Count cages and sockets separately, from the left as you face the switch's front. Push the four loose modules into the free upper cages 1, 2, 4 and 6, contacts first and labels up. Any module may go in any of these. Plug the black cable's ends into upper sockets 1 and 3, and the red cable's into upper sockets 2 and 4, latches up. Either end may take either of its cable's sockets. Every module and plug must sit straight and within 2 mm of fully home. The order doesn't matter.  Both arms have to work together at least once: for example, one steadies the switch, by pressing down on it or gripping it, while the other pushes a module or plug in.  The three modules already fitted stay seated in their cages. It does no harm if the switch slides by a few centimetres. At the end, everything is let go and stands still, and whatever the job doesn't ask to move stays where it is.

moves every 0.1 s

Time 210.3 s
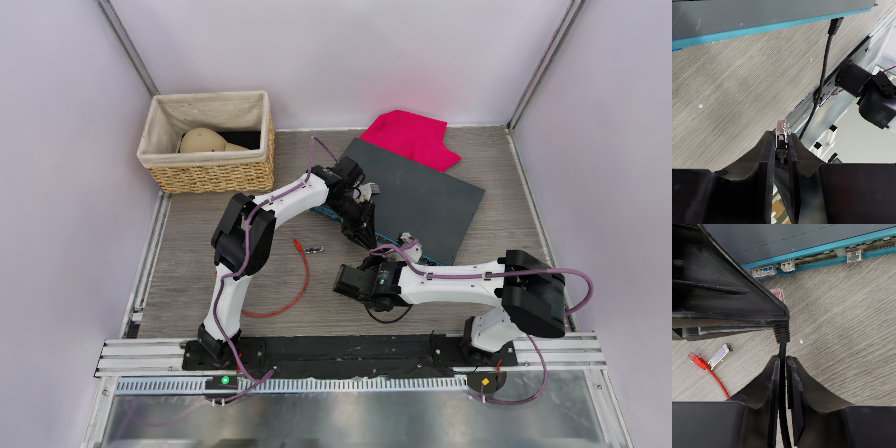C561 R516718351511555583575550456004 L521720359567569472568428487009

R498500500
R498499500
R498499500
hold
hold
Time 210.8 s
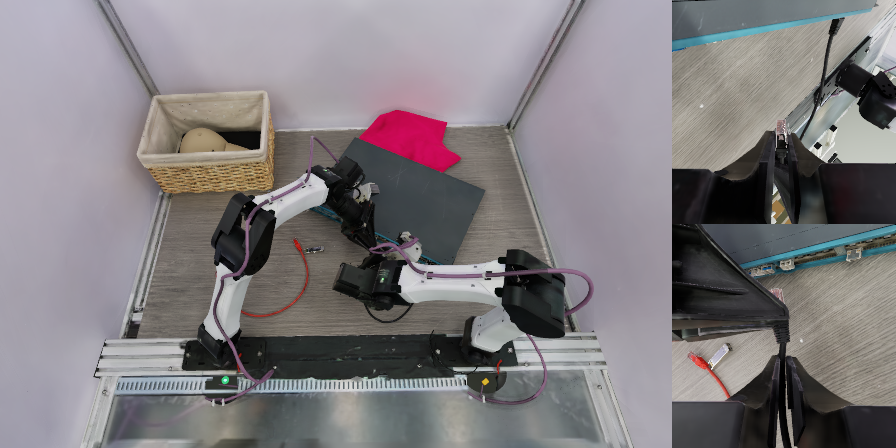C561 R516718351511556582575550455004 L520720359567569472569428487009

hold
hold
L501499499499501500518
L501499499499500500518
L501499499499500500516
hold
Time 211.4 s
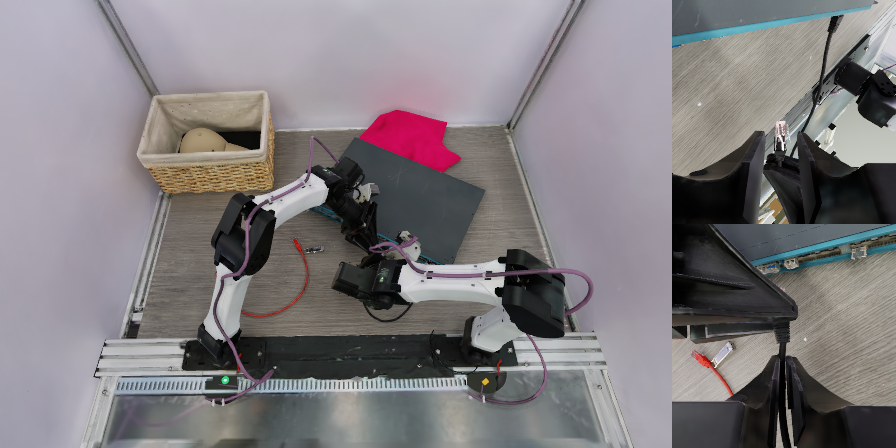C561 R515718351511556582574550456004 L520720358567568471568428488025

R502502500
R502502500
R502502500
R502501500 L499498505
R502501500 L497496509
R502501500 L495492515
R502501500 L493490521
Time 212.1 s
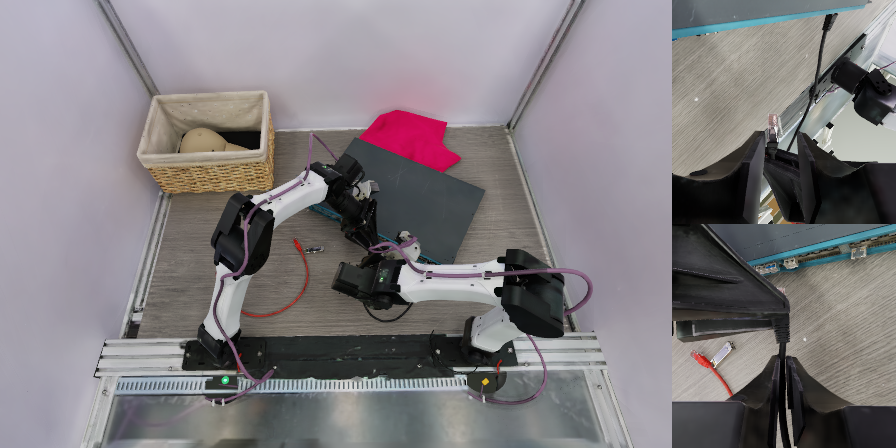C561 R515718351511556582574550456004 L520717360567568471568428488025

R514501494498500493497 L490490526503502499500
R525503487494500487497 L488493528505504498500
R544503476489500477497 L492500521515509494500
R560502468484499469497 L495508512524514490500
R567506466481502467497 L500512506532517486500
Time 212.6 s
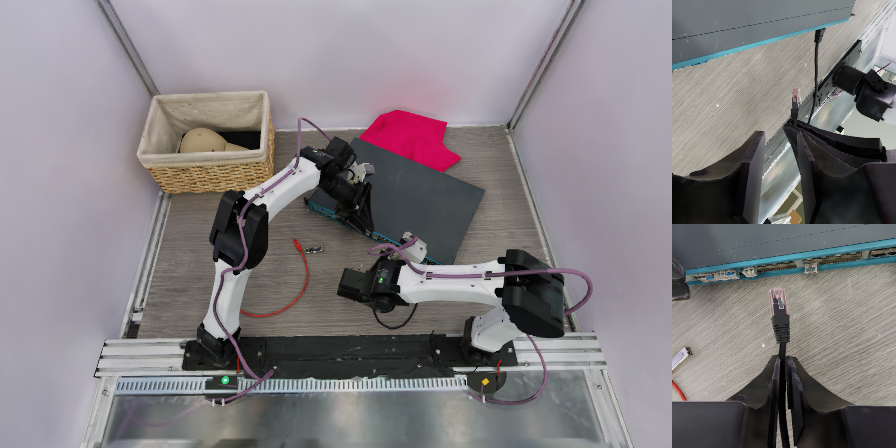C561 R526720347523559577583530453004 L517714368570567476563426476025

R570510468479505466497 L503508506539519483500
R554516483483510476497 L509498511545519479500
R539523498487515484497 L514493515549520477500
R525520505491515491497 L516494515550520476500
R515514505494512495497 L516496515549520477500
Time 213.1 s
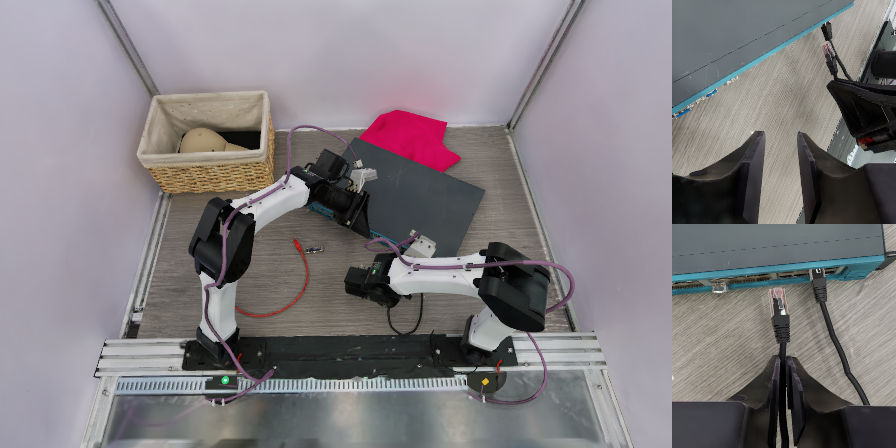C561 R541727344546562563580501441004 L516716368579560488540435435025

R506504500497507499497 L516497514549520477500
R502499499498504501497 L516494514549521476500
R502498498499503501497 L516492513550521476500
R503498497498503500497 L516489513551521475500
R502498497 L515488512551520475500
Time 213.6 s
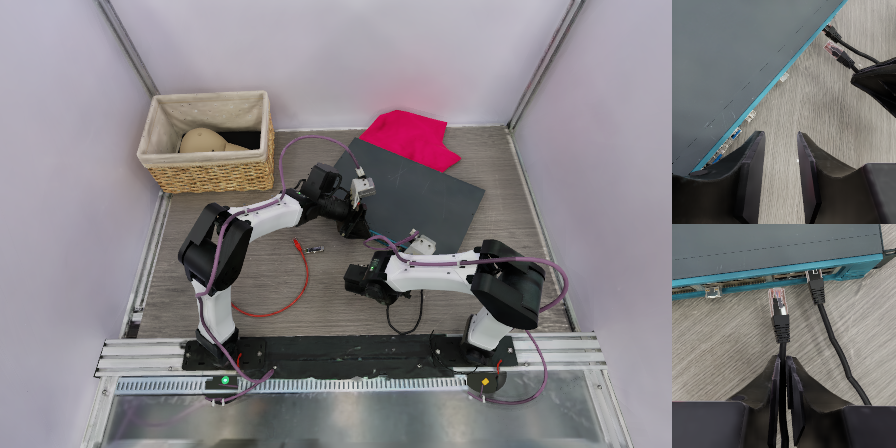C561 R541728345548563562579500439004 L518719370590544494510467406025

R502498497 L515487511551520475500
R503498497 L514485511551519475500
R505499497 L513485511551519475500
R505500498 L511488509550519476500
R503500499 L510495508549519477500
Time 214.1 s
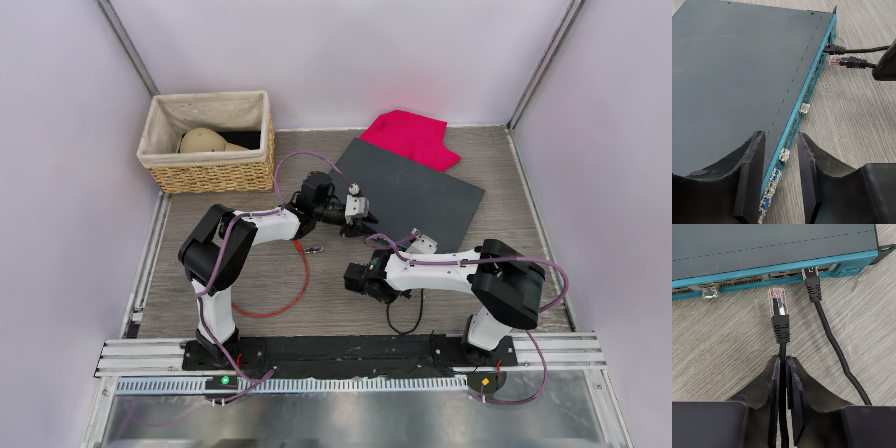C561 R541728344549564560577500437004 L523715372597522489484520403025

L507502507547518478500
L505506506546517478500
L504506504546517478500
L504503503546517478500
L503502502540514481500
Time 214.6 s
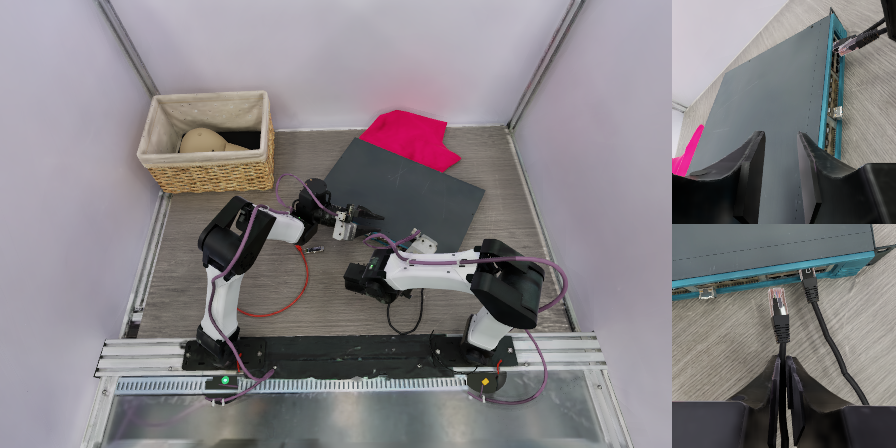C561 R542728344549564559577499437004 L526716373596507474476566429025

L502500503534511484500
L502496505525506488500
L502496507517503492500
L501500507510500495500
L501504508506499497500
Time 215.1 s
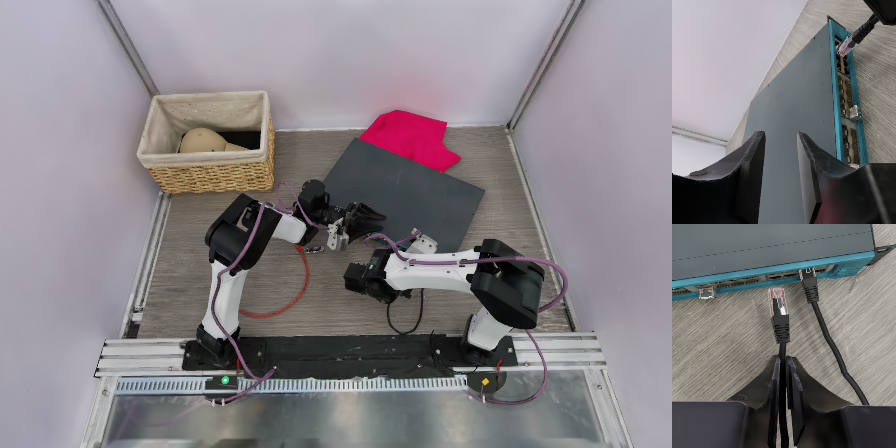C561 R542728344549564559577499437004 L527714372594503465478583448025

L500507508504498498500
L500508508503497499500
L500508508502497500500
L500504506
L501501505
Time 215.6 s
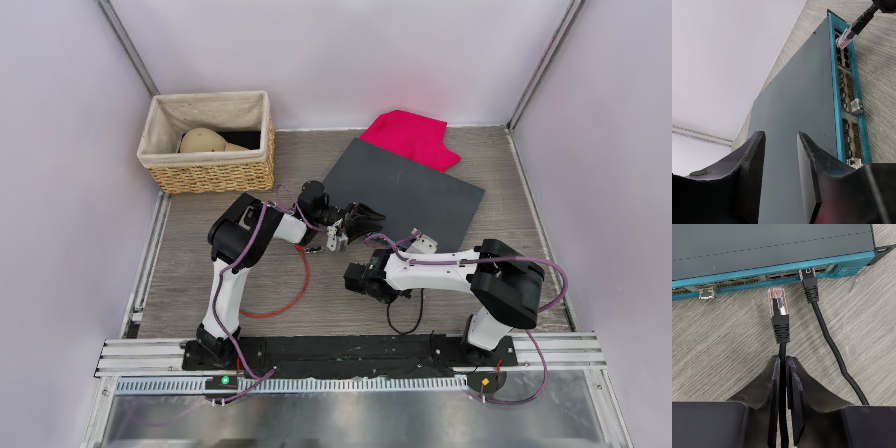C561 R542728344549564559577499437004 L526715374594503466480585451025

L501501503
L501502502
L500502501
L500502501
hold
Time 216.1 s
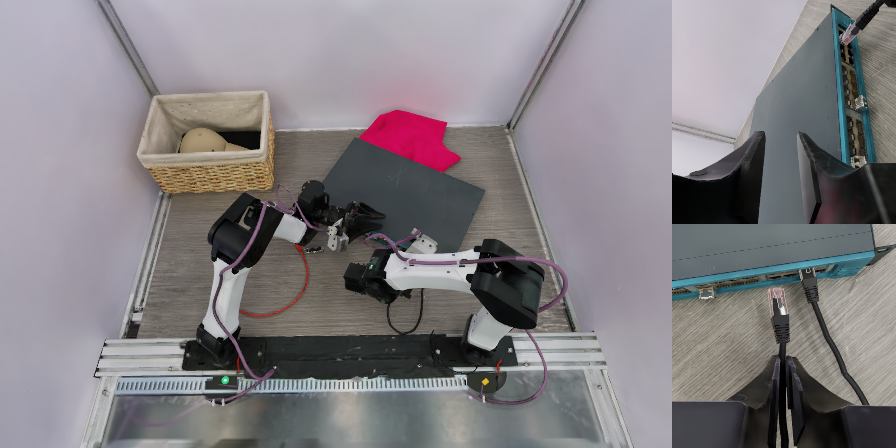C561 R542728344549564559577499437004 L527715374594503467481585451025

hold
hold
hold
hold
hold
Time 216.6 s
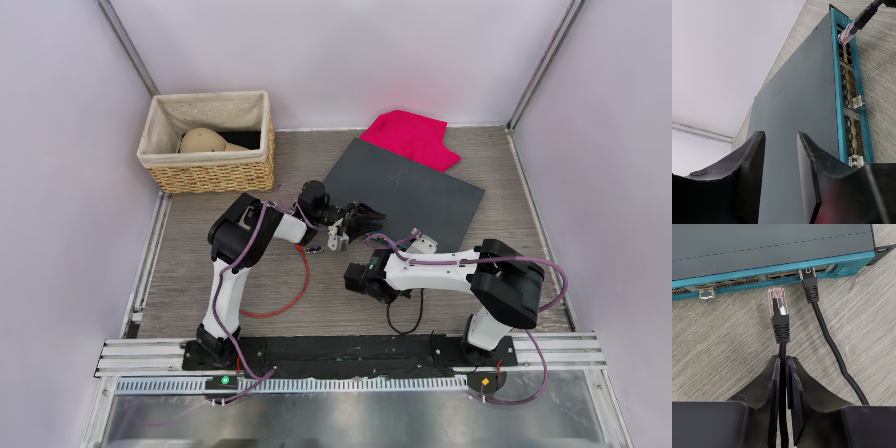C561 R542728344549564559577499437004 L526716374594503467480584450025

hold
hold
R502500500490495487497
R504500499479489473497
R506502500480490474497
R512504497485493480497
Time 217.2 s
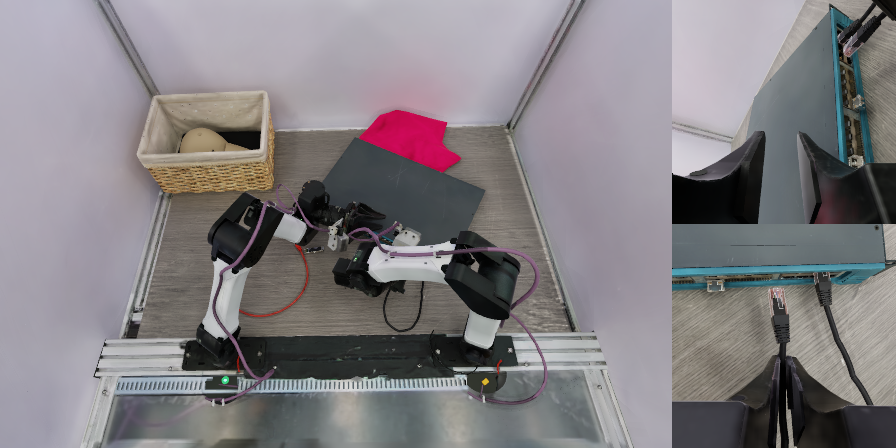C561 R540729346556562556580480443004 L527716374594503467480584450025

R517503495491496488497
R515503498494498493497
R514505499495499495497
R513507499496499495497
R511507499497499496497
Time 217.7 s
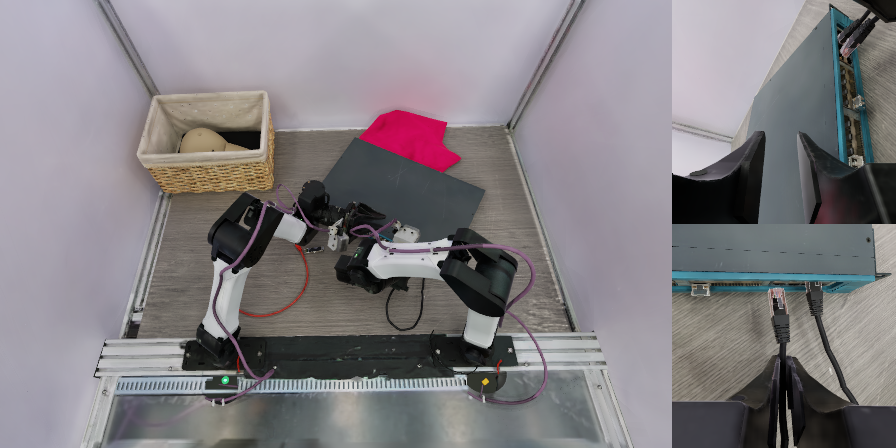C561 R542730347558562553579473445004 L527716374594503467480584450025

R509506499498499497497
R509505500498499497497
R509505500498499497497
R508504499498499497497
R508504499499499497497
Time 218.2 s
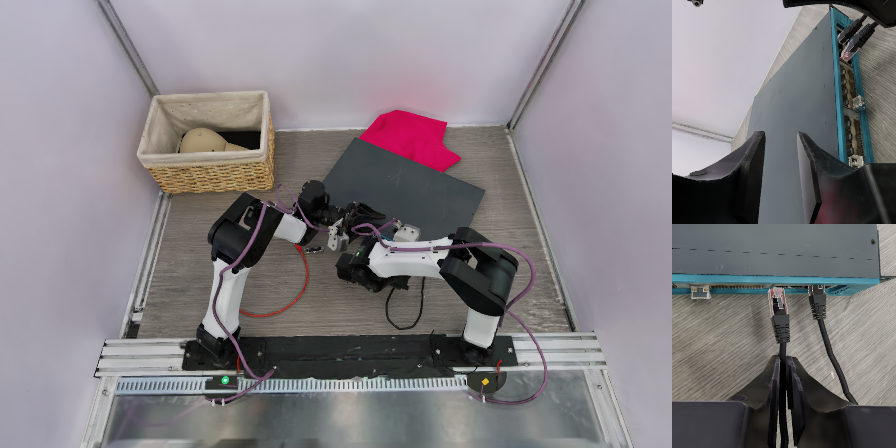C561 R543731347558562553579473446004 L527716374594503467480584450025

R508503498499499497497
R508503497499499497497
R508502497499499496497
R508502498499499496497
R507501498499499497497
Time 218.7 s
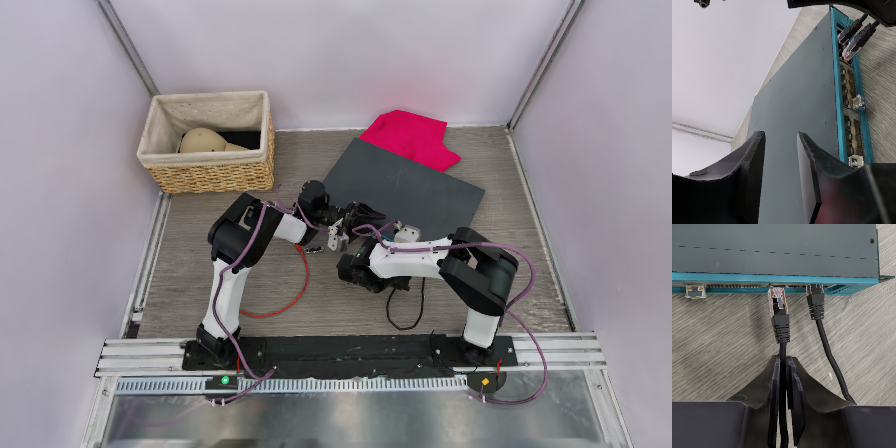C561 R543732347558562553579471446004 L527716374594503467480584450025

R505500499
R503500500
hold
hold
hold
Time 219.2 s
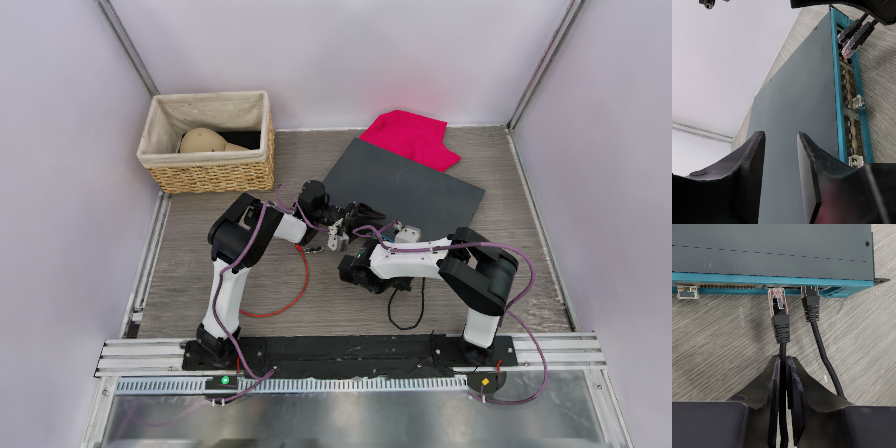C561 R545732347559561553579469447004 L527716374594503467480584450025

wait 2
R500500501
R500499502
R500500503501501501497
R500500503
R500500503
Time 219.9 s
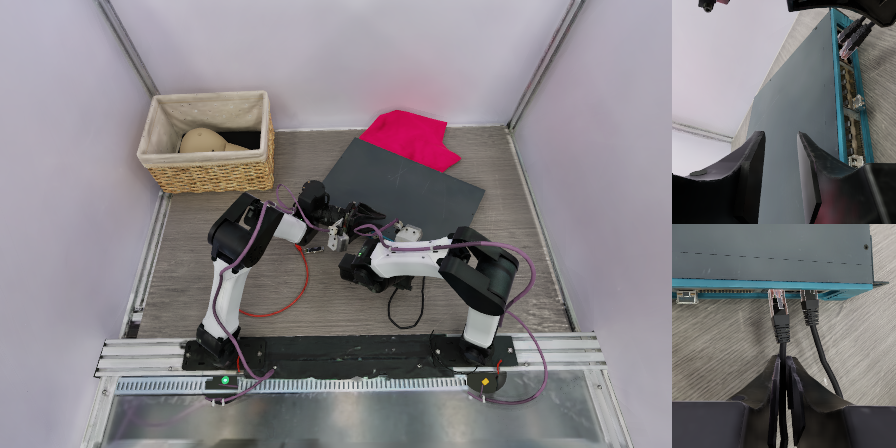C561 R545732347559561553579470446004 L527716374594503467480584450025

R500500503
R500500503501501501497
R499500503
R499499502
R499499502502501501497
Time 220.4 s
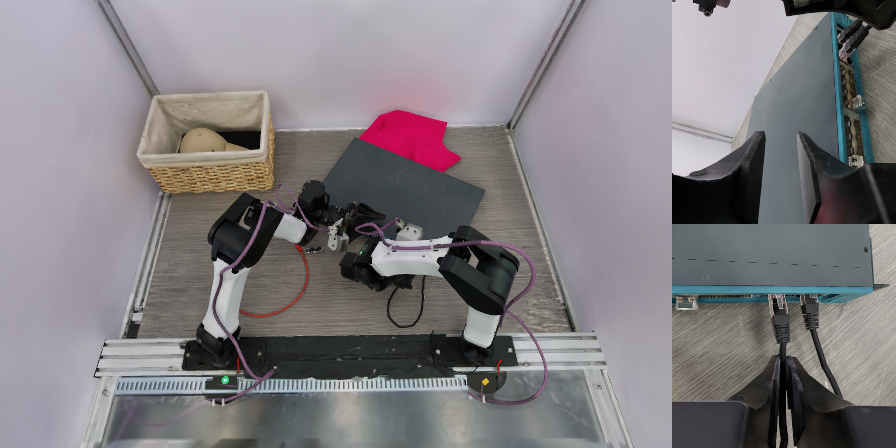C561 R546732348560561552578470446004 L527716374594503467480584450025

R500497501501500499497
R502495499501498497497
R504494498500498496497
R505494497499499495497
R506496497498500496497
R506497497498502498497
